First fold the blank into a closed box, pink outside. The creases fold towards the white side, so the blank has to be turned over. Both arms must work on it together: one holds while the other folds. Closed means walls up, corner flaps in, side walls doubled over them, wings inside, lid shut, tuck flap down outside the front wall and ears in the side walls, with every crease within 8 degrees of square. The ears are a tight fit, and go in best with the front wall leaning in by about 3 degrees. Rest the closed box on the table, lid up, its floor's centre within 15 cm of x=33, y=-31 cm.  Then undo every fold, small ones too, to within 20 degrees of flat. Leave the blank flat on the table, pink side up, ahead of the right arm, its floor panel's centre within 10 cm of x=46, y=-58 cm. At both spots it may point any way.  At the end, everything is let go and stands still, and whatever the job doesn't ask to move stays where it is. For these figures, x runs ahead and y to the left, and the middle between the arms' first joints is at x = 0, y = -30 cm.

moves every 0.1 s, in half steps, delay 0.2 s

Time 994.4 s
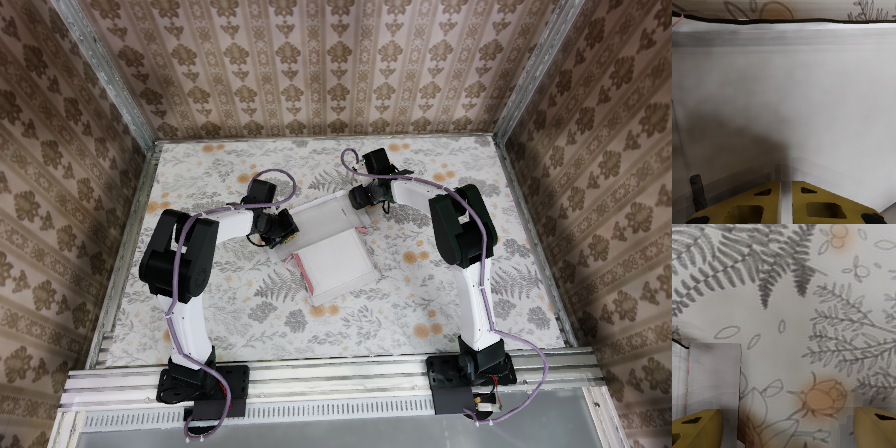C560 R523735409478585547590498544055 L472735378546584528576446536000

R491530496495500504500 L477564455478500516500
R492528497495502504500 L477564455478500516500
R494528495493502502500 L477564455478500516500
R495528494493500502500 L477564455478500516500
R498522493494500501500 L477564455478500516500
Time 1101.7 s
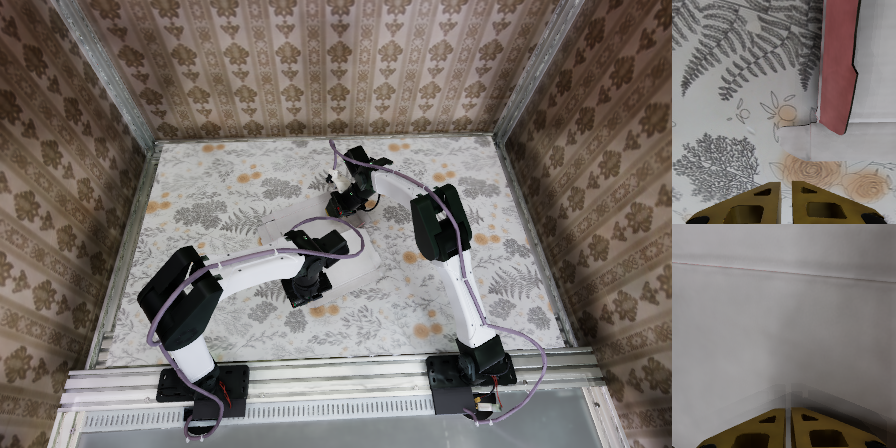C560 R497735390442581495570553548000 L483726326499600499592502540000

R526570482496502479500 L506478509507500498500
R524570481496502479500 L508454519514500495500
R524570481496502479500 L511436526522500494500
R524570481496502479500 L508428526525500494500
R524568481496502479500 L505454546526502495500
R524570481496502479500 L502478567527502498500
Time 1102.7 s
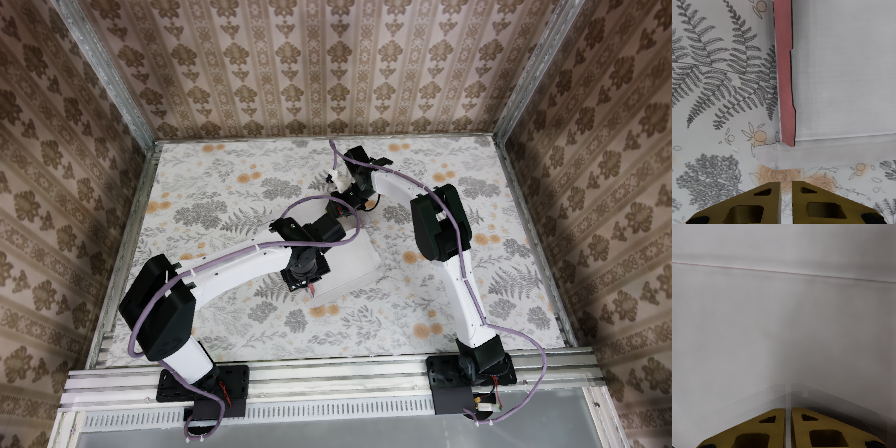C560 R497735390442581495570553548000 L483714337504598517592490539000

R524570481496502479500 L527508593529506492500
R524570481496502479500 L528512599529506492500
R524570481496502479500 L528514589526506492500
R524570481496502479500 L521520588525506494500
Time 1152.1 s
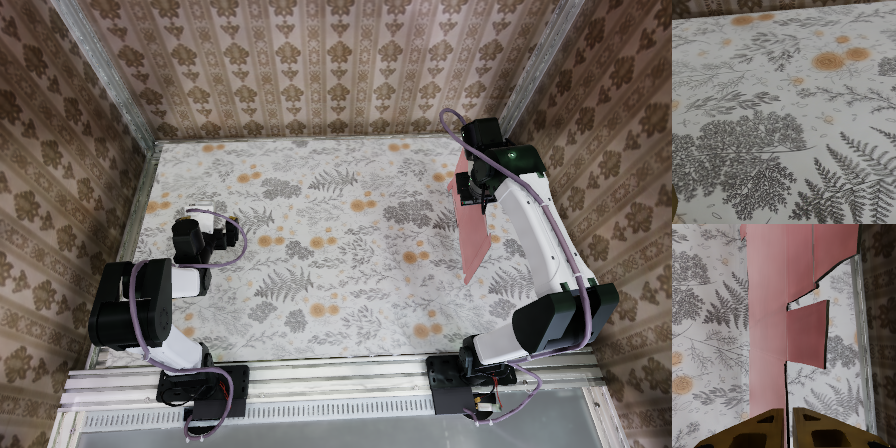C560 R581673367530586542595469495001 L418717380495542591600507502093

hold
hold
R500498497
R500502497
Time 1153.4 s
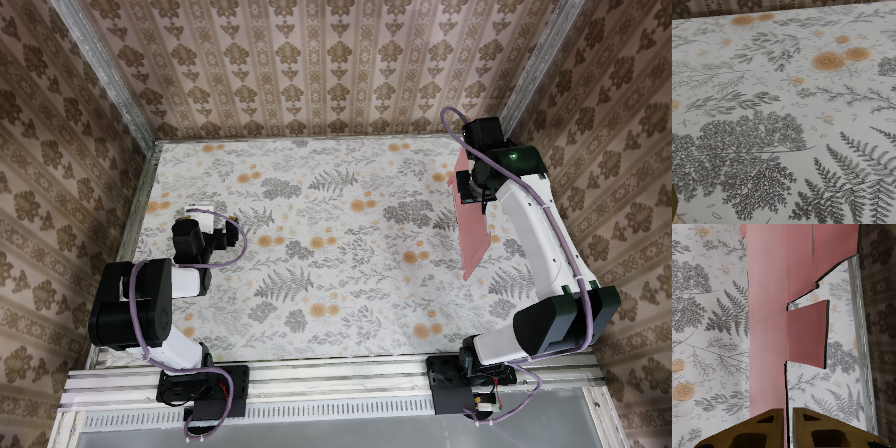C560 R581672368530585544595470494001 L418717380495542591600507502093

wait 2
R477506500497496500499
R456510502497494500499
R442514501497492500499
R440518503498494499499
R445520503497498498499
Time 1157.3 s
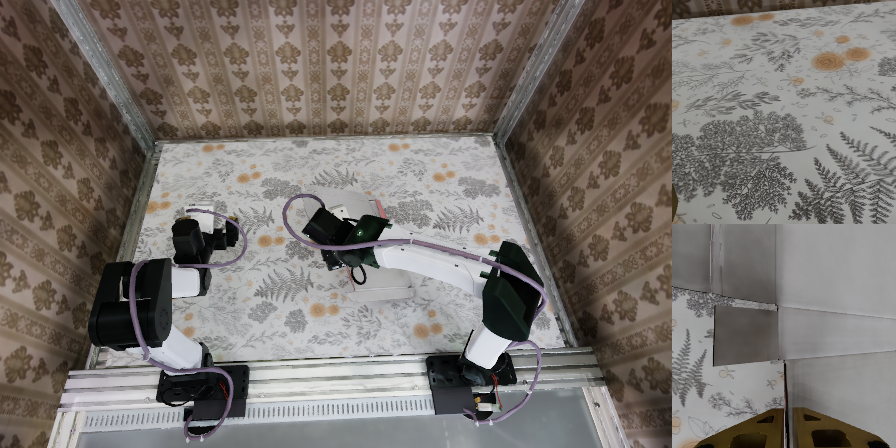C560 R502705347488588546595496532001 L418717380495542591600507502093

R457576475490494513499
R454574475490494513499
R452572477491494516499
R456566479492496514499
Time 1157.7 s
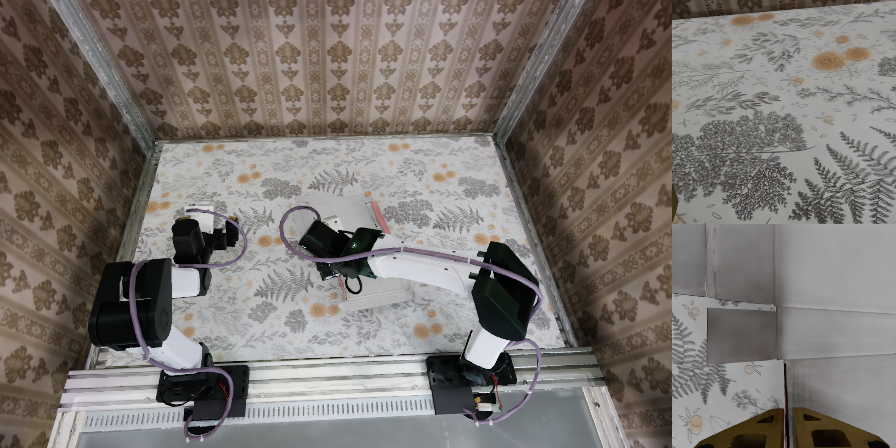C560 R498713343482588543594503534001 L418717380495542591600507502093

R460562483492496514499
R464556485493496512499
R470550487493496510499
R473546489494498508499
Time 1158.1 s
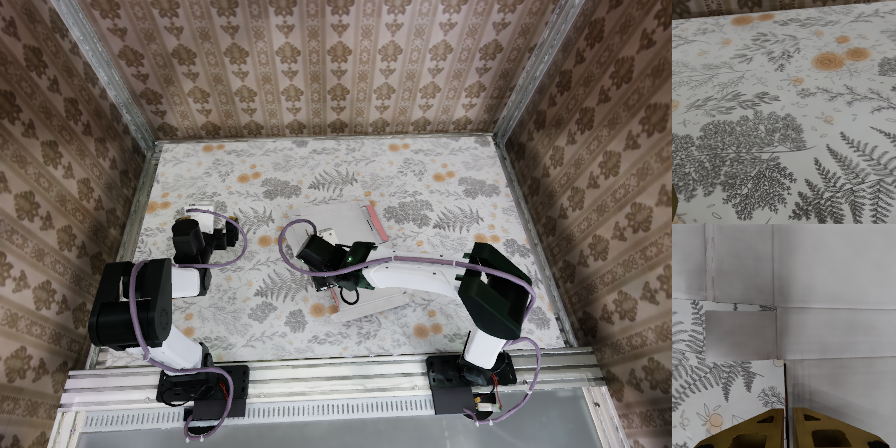C560 R493720340475588541593510536001 L418717380495542591600507502093

R479536492494498505499
R482536494495498504499
R485536494493498502499
R486540492493498502499
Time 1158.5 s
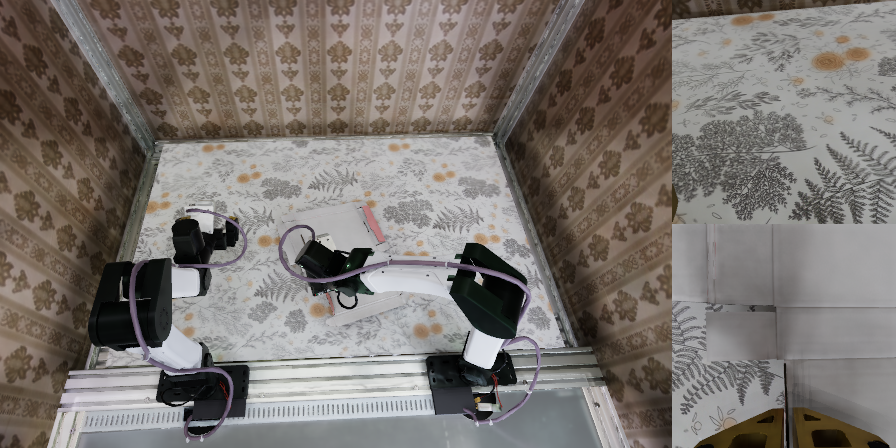C560 R491723339471587540592514536001 L418717380495542591600507502093

R487544488494496501499
R487542488494496501499
R488538489494496501499
R492532494
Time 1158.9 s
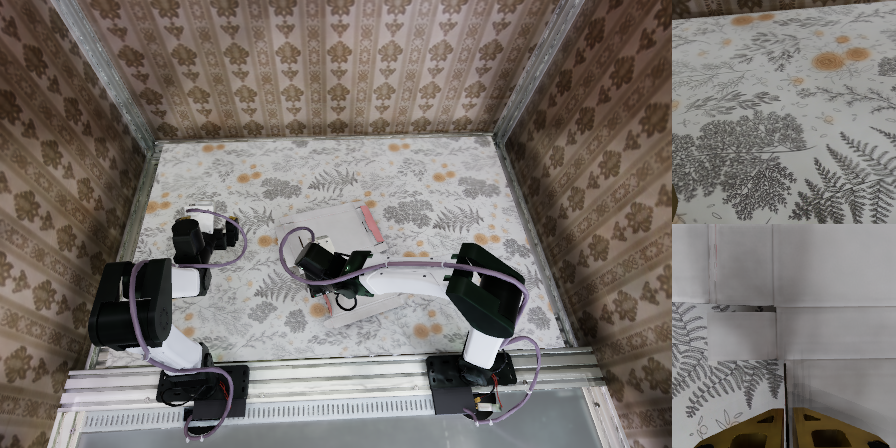C560 R489725338469587539591516537001 L418717380495542591600507502093

R494528495
R494526498
R497526498
R497526498495500496499
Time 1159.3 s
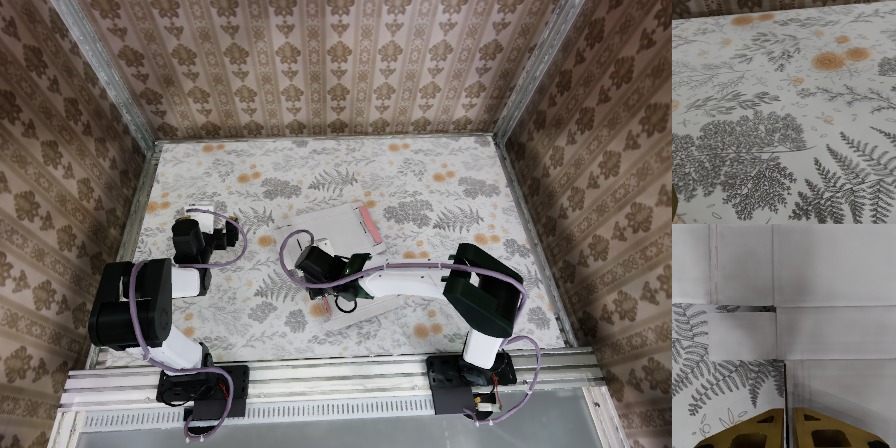C560 R489726337467586539591518537001 L418717380495542591600507502093

R498522496
R498512499
hold
hold
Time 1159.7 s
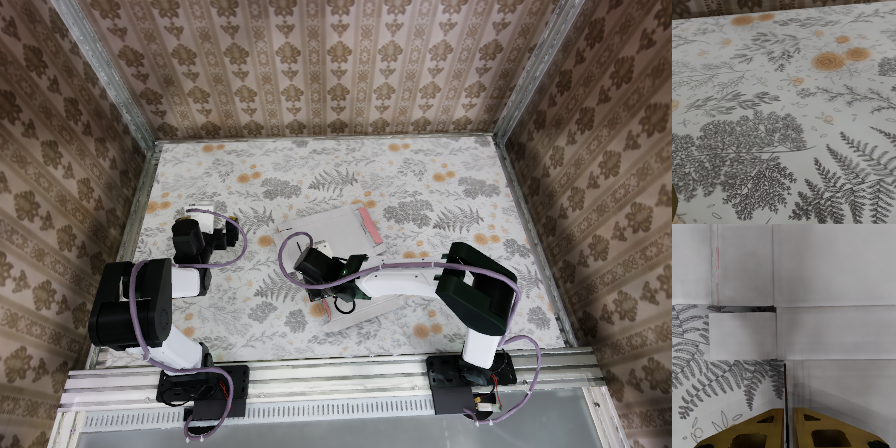C560 R489729337469588537591517537001 L418717380495542591600507502093

R497498500
hold
hold
hold
hold
R497496500
R497496500
R499496502
R499496502
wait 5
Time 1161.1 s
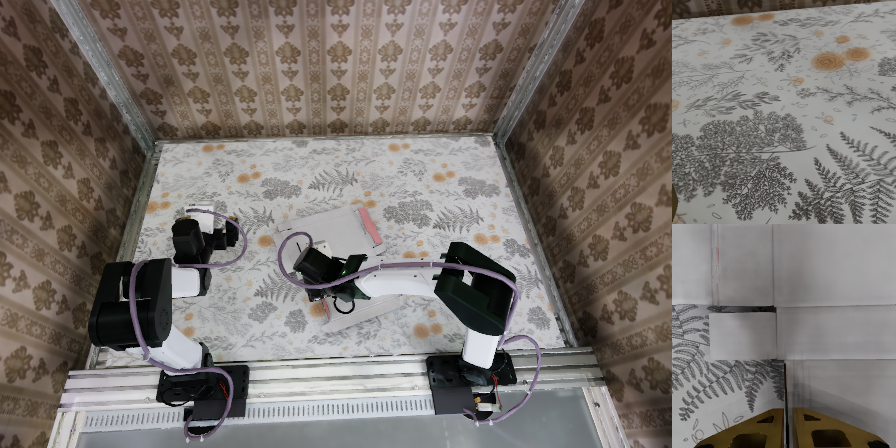C560 R488729337469588537591517537001 L418717380495542591600507502093

hold
R500506500
R500512500
R500516500
R500522500
R500524500
R503526500
R504522498
R507518498
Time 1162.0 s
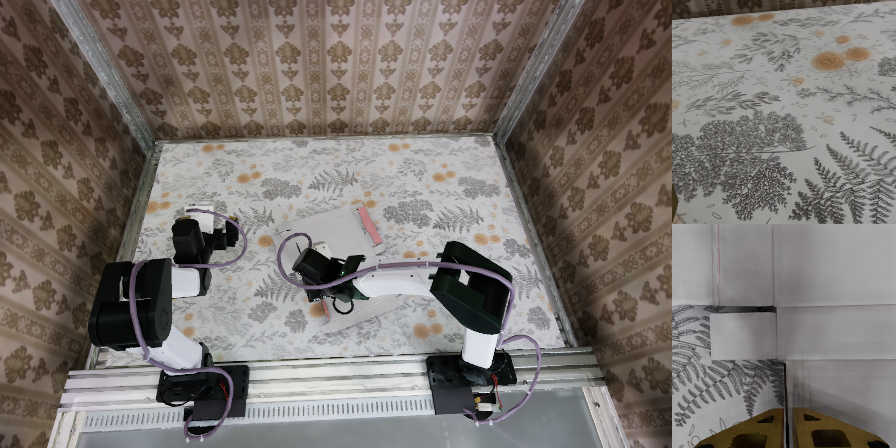C560 R488731337469588537591517537001 L418717380495542591600507502093

R508518496
R511518496
R511518496
R511518496
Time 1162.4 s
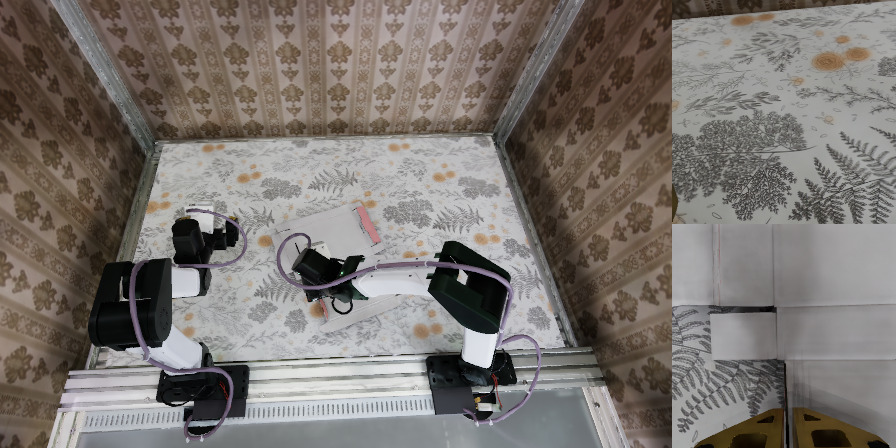C560 R487731337468587537591518537001 L418717380495542591600507502093

R510516497
R507512498
R503506500
hold
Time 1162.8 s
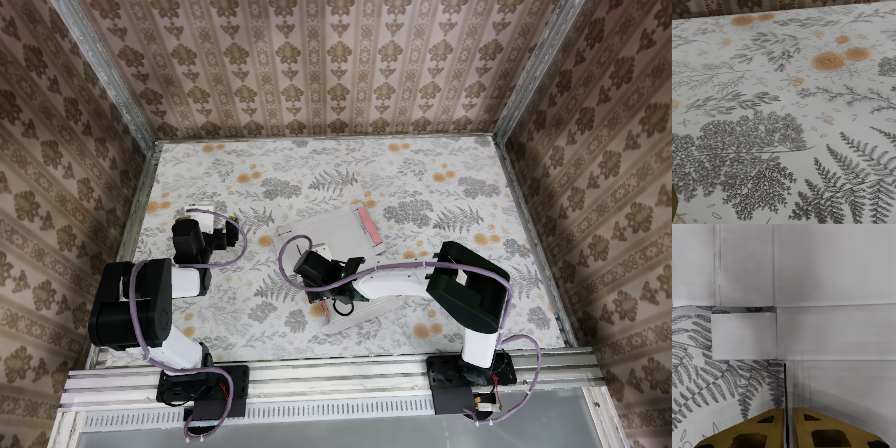C560 R488733337469588537591517537001 L418717380495542591600507502093

R503500500500498500523
R503500500500498500523
R502500501500500500516
hold
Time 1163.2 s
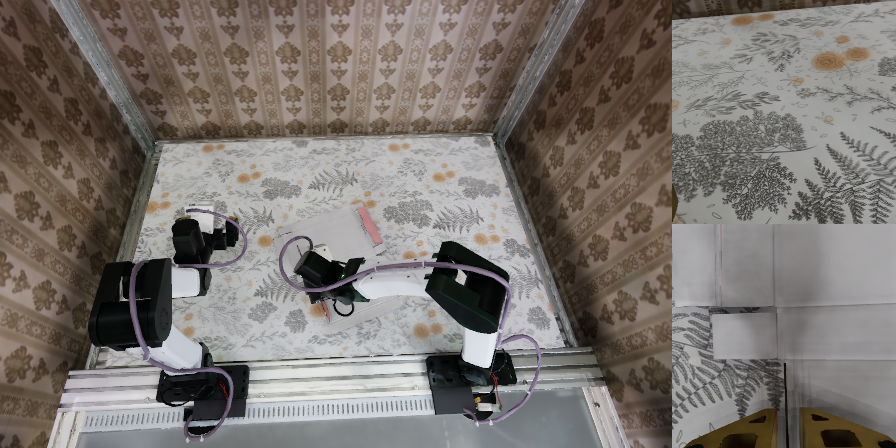C560 R488734337469588537591517537023 L418717380495542591600507502093

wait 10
R507474490
R516452479
R525430471
R529414465
R525434471
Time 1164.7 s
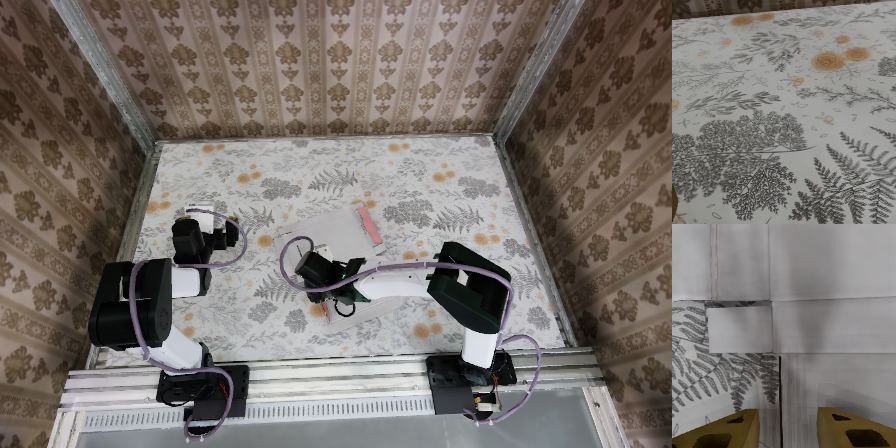C560 R489732336469588536591517537023 L418717380495542591600507502093

R523468482
R520492490498504493500
R518496493499504494500
R514494495500504497500
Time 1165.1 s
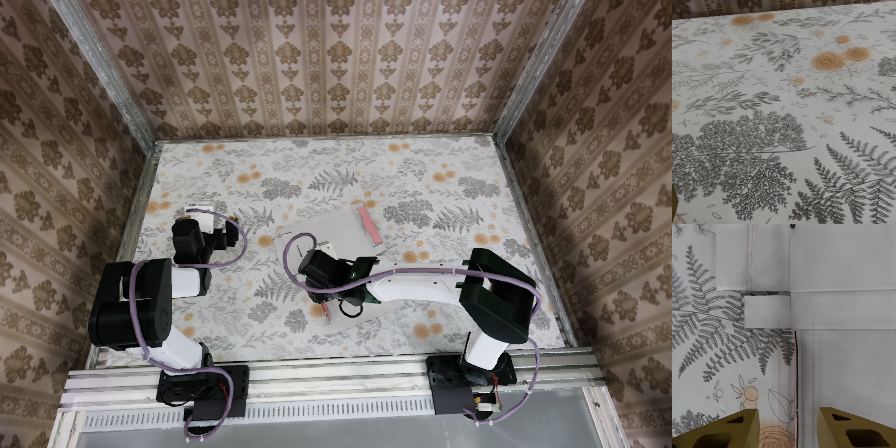C560 R491723333467587536590518539023 L418717380495542591600507502093

R510492497
R507492498
R506490499
R503490500
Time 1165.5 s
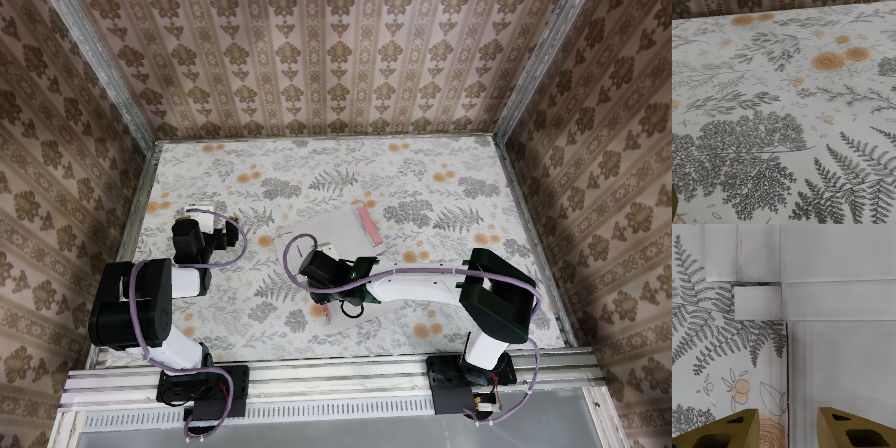C560 R492723332468588535591517539023 L418717380495542591600507502093

R502490501
R500496503
hold
hold
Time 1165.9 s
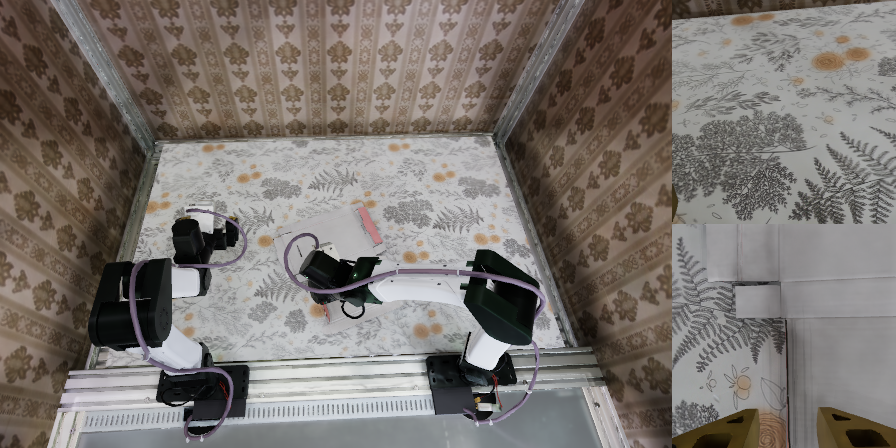C560 R492722332468587536591518538023 L418717380495542591600507502093

R519494524496500495500
R537488548494500488500
R537484553492500487500
R537474563491496488500
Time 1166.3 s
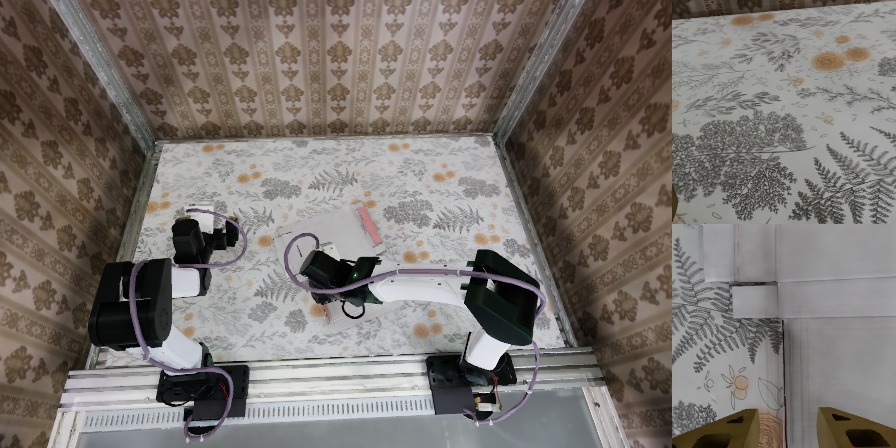C560 R495722333471589536592515536023 L418717380495542591600507502093

R538476559488492486500
R535486547488490486500
R540494550485488484505 L524490498488500493500
R544504551482488481505 L549480495478500486500
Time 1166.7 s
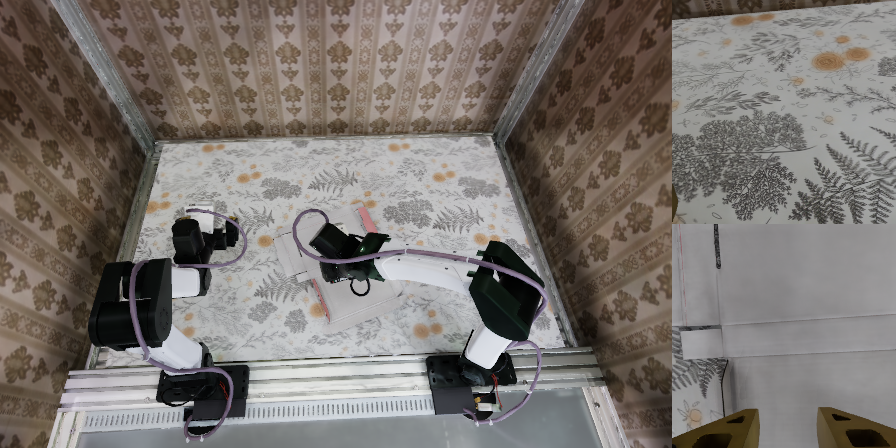C560 R501717344476590536594512532023 L418717380495542591600507502093

R539510547483488482500 L554474495475498483500
R541520551482488481505 L558472496472494481500
R543526550480486480505 L555492487460490480500
R535526547480488483500 L548506479459490481500
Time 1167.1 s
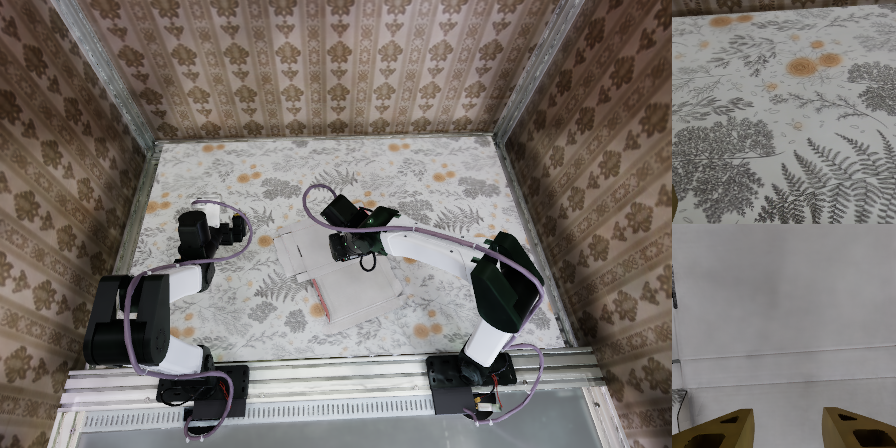C560 R508713355483593533595506531030 L426710381500547588600501499093

R539530552480490483505 L551508476457490480490
R540534553480488483505 L555512471457488480490
R535534549481488486500 L551510476460490483494
R540540553479490484505 L557514475460490483489
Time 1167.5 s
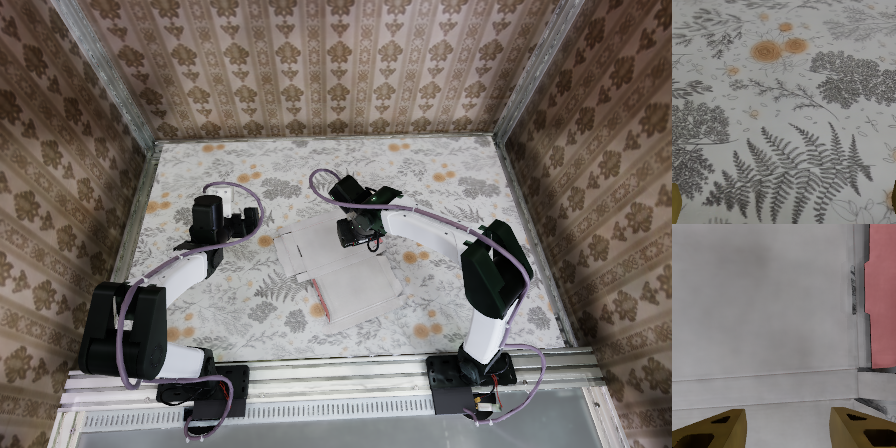C560 R514714363490595530595501531035 L435709381504560580600492501087

R539544555478490483505 L557524475456488482489
R533544550479490484500 L552532474459490484494
R537548551479490484505 L555542474456490485489
R544548551478490483505 L557546471455490483489
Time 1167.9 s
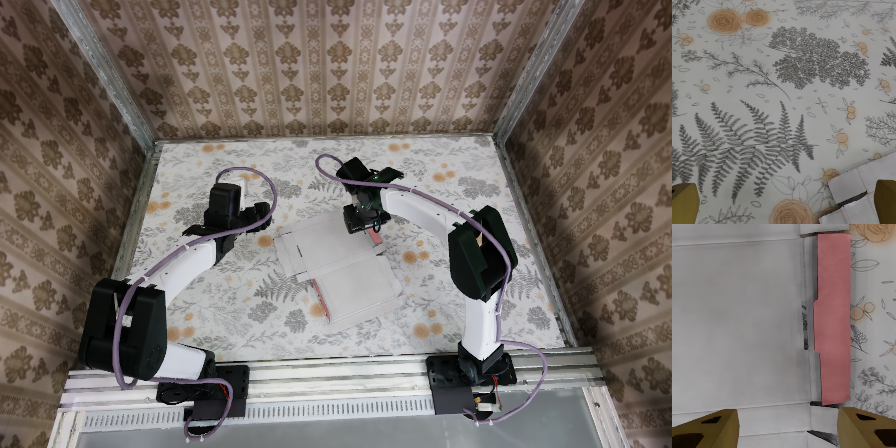C560 R520716376497597525595495532041 L448707379511571570598482504073

R541544549481492486500 L557540475459492484494
R532540527484492488505 L565540474457492480489
R523534502484492491505 L573544470454492478490
R512528494488492493500 L561540473459494481495
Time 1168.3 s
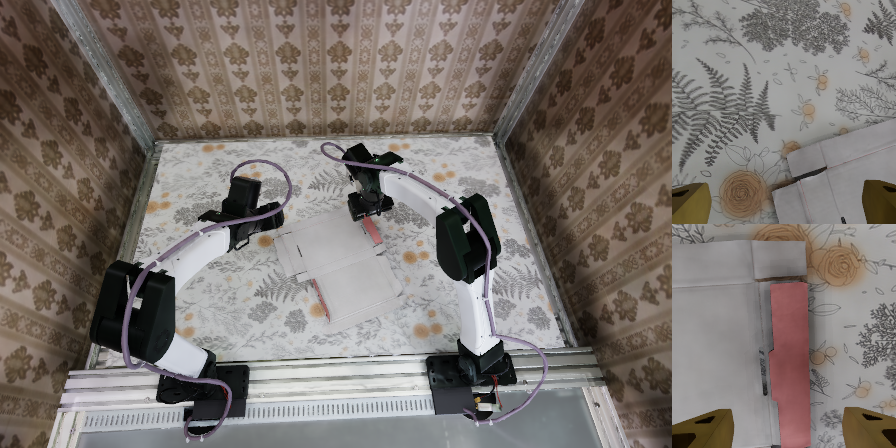C560 R525719385502598521594492532048 L456711377514580558596475510058

R508526496489494494505 L566542469457496480489
R504526498491494496505 L569544465453496479489
R504526498491494496500 L560538470460496483494
R504524498492496497500 L564540468458496483489
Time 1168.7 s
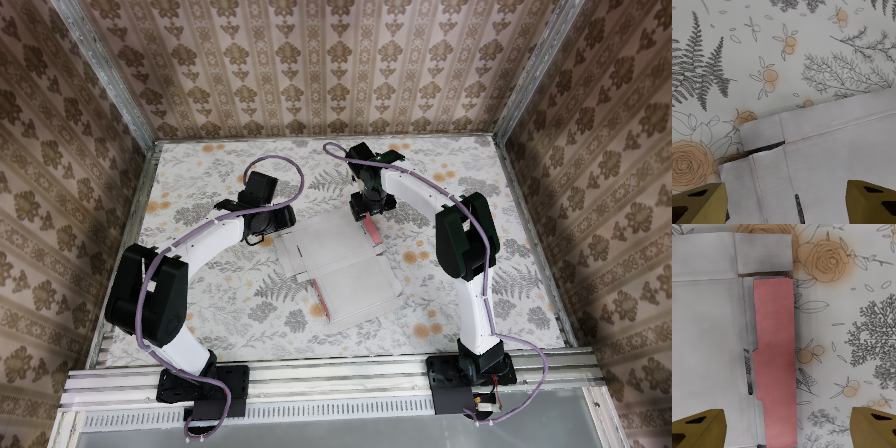C560 R526720384503598519594491534055 L466715376522586546593468516042

R504518498494498498500 L558538466458496483489
R503506500 L560536470458496483494
L543532470466498489500
L535530467469498491489
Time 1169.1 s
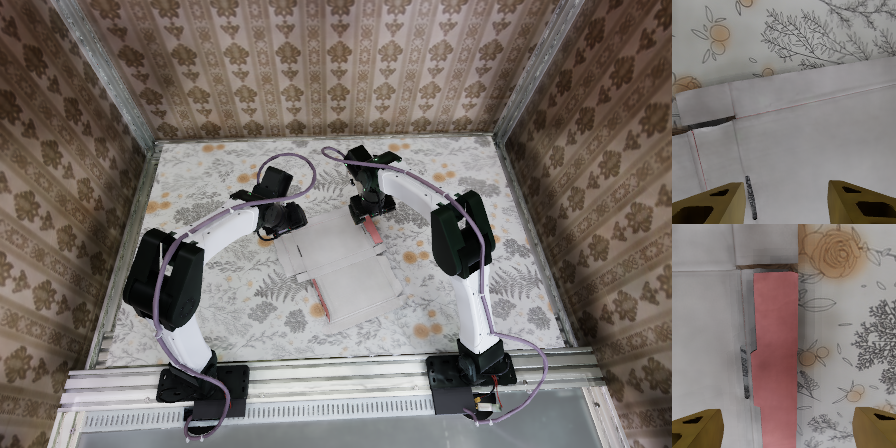C560 R526723383505599516593490536055 L476718375530589534590462522032

L531528469470498493489
L533528473470498493494
L529528475473500492500
L525526474475500493500
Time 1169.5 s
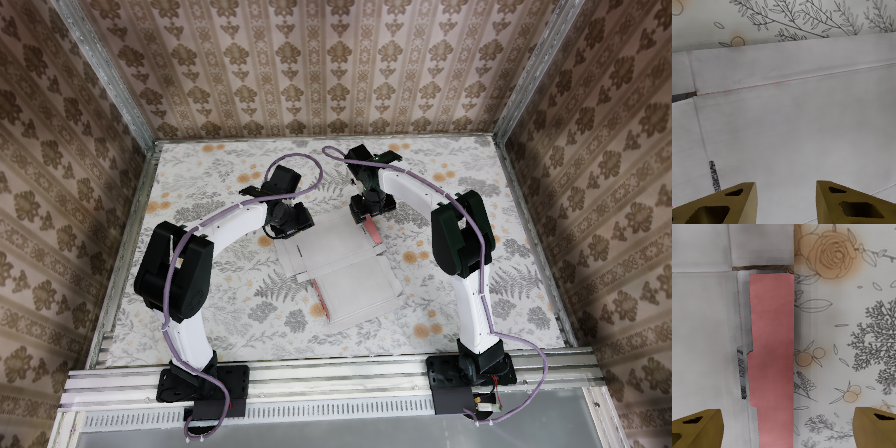C560 R527722384505599516593490536055 L480720374534590527588459526021

L522526474475500496500
L524524475477500498500
L524524475477500498500
L519524474478500499500
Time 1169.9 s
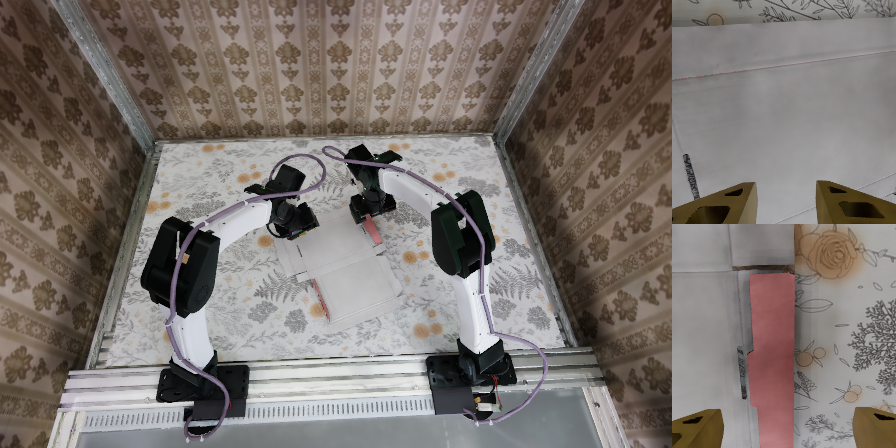C560 R526722384505599516593490536055 L484721373537590523586457529021

L511524476480500500490
L507522478482500501490
L504520478483500502494
L503520480483500502500
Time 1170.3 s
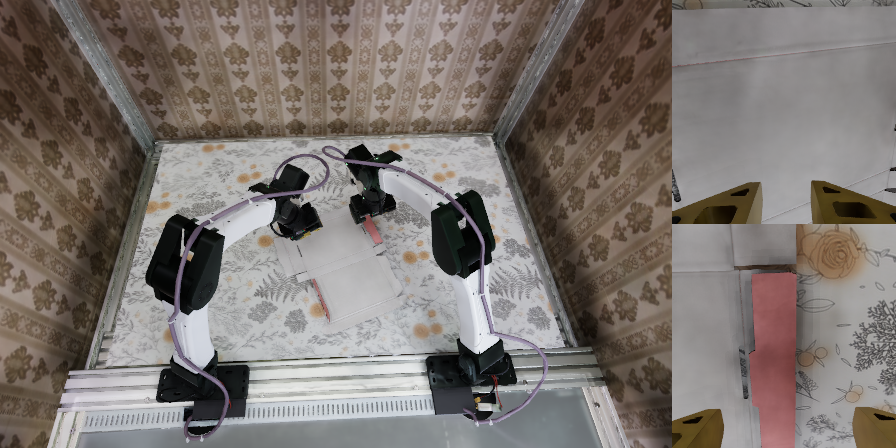C560 R526722384504599516593490536055 L486722373539590520585457530012

L503520480486502502500
L503520480486502502500
L502518481486502502489
L501512486490500503489
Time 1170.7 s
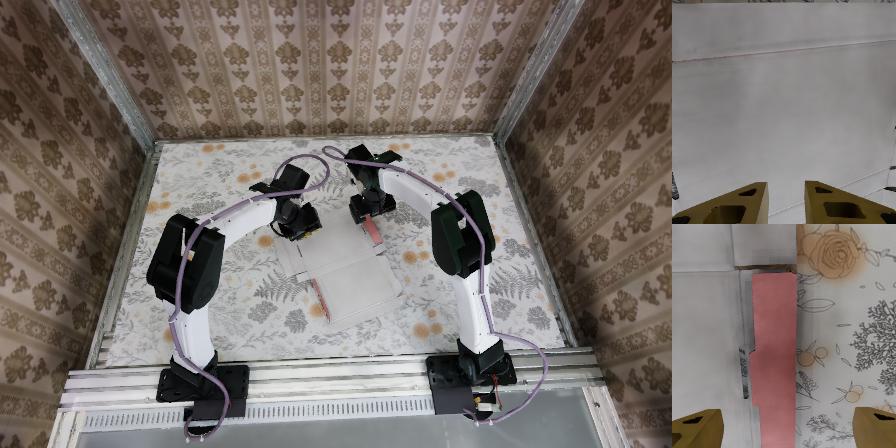C560 R526722384504599516593490536055 L486723372539590518585457531011

L500504493
L501500496
hold
hold
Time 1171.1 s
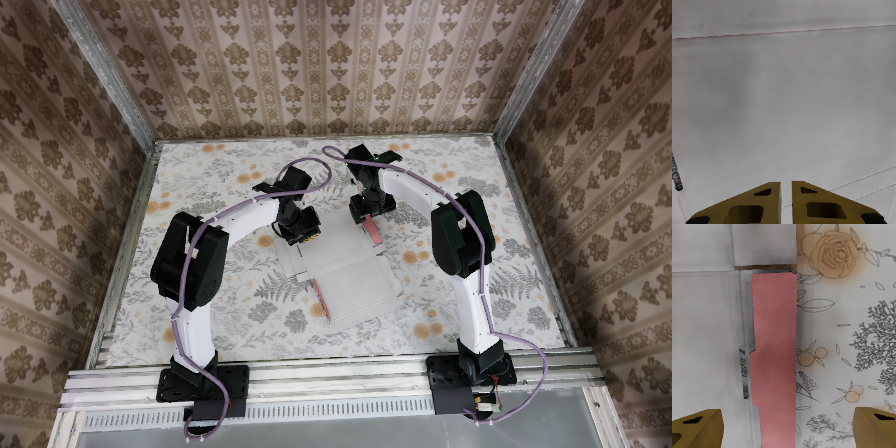C560 R526722384504599516593490536055 L487724370538592513585460533000

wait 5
L499516502
L499536502
L499554502
L497572500
L497570498
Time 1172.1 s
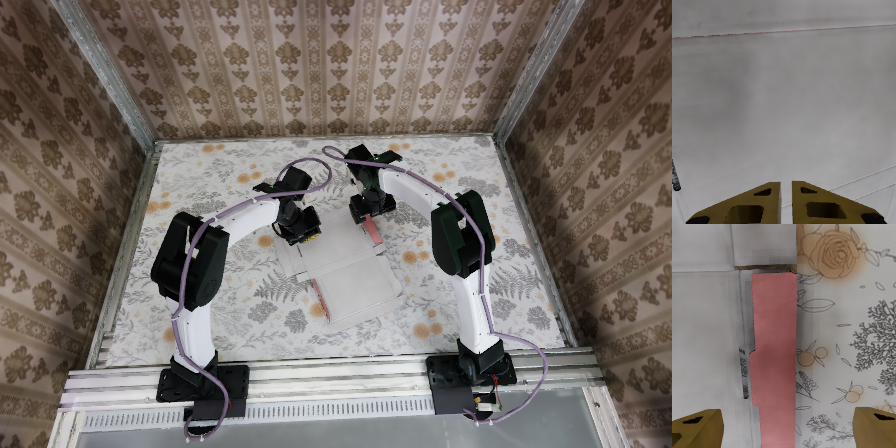C560 R526722384504599516593490536055 L487726370538591514585459533000

L497556500
L499542502
L499538502
L497534500
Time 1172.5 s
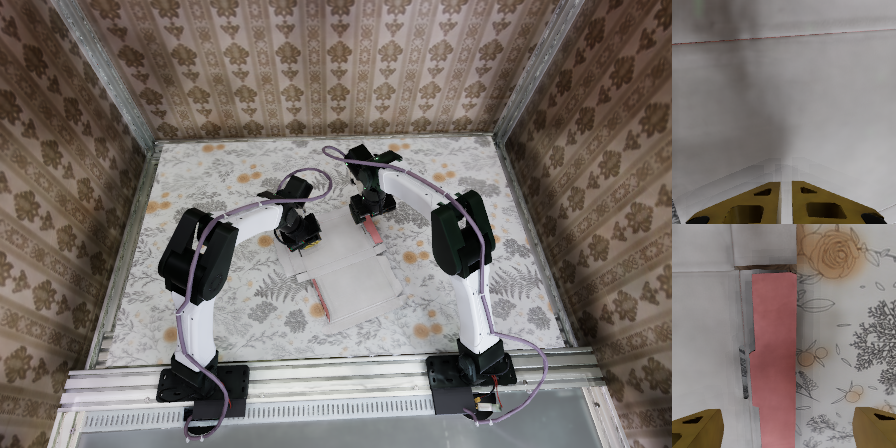C560 R526722384504599516593490536055 L487733370538592513585460533000

L497530498
L490532490
L483536482
L480540477
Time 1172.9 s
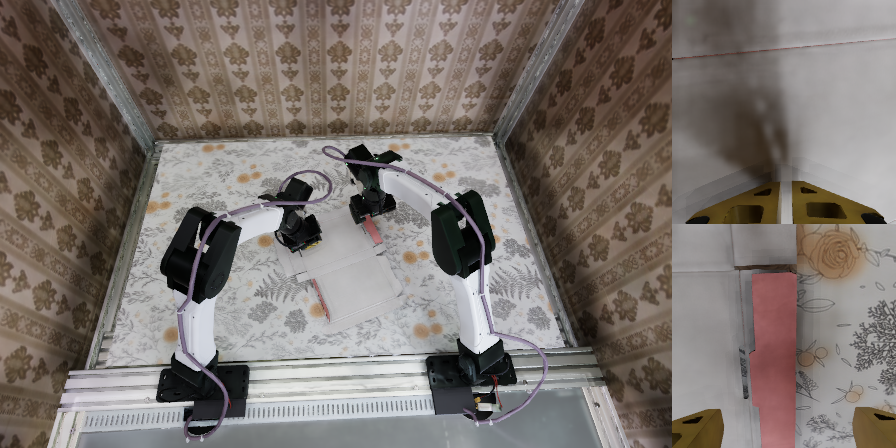C560 R526722384504599516593490536055 L487735370538591514585459533000

L481536478
L477540475
L475544471495500504500
L471548468494500505500
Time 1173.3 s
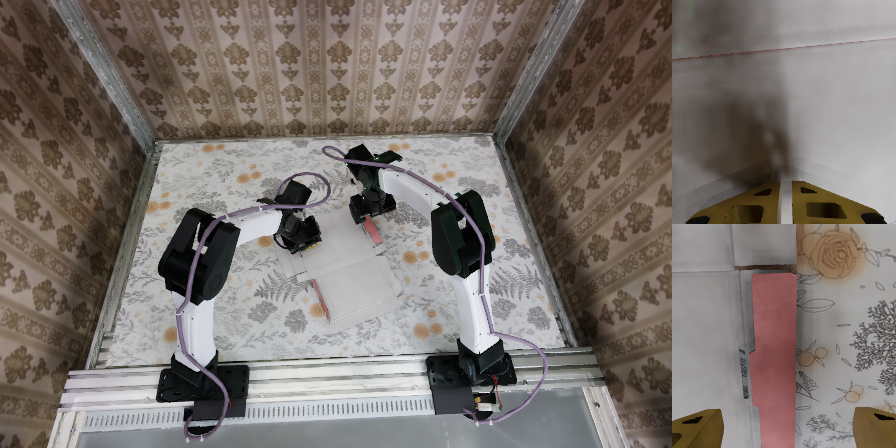C560 R526722384504599516593490536055 L487735370540590516584457532000

L469552464492500507500
L466556462490500507500
L466558462488500509500
L467558460487502510500
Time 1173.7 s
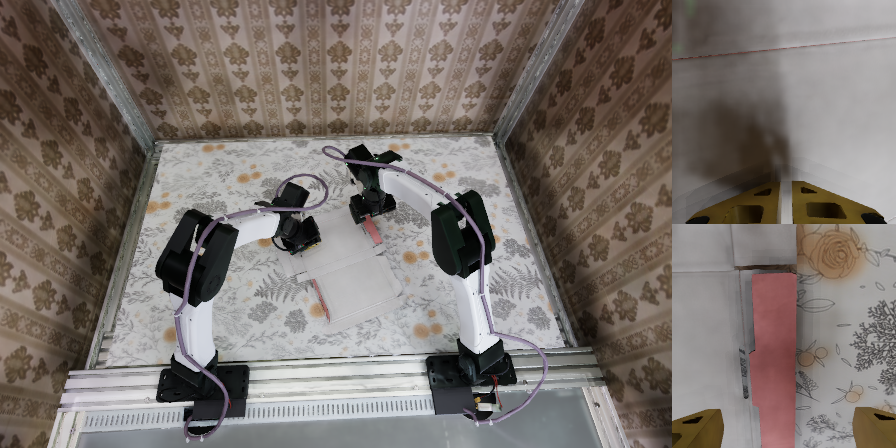C560 R526722384504599516593490536055 L487735370542589519583454531000

L467556460486502512500
L467556460486502515500
L467556460486502515500
L467556460486502515500
